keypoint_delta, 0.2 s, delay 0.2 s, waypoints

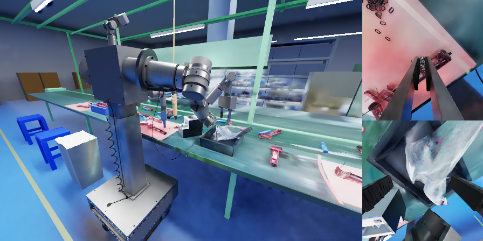R 331 334 965, -1 100 -7, 24 -7 -97, 96. L -148 459 1112, 1 100 1, 9 0 -100, 8. Camera 518, 0 34 94, 100 0 0

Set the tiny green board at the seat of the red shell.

L497501471509501506492501491
